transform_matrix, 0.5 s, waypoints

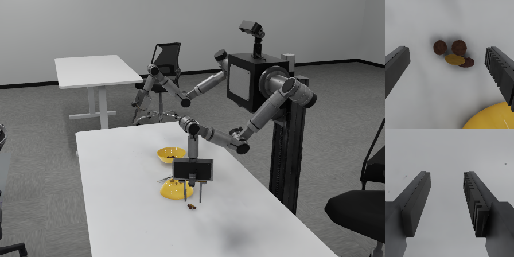R 547 -388 153, 42 0 -91, -1 -100 0, 24. L 464 364 50, 0 0 -100, 90 -44 0, 54. Camera 940 1680 869, -32 -88 -34, -94 34 0
right matrix: 0.908 -0.005 0.420 0.547 -0.004 -1.000 -0.003 -0.388 0.420 0.001 -0.908 0.153; gripper: 0.024
left matrix: 0.438 0.899 0.003 0.464 0.899 -0.438 0.001 0.364 0.002 0.003 -1.000 0.050; gripper: 0.054

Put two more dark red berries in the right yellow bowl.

right matrix: 0.908 -0.006 0.420 0.547 -0.005 -1.000 -0.004 -0.388 0.420 0.001 -0.908 0.153; gripper: 0.025
left matrix: 0.446 0.895 0.006 0.465 0.895 -0.446 0.000 0.361 0.003 0.006 -1.000 0.015; gripper: 0.043
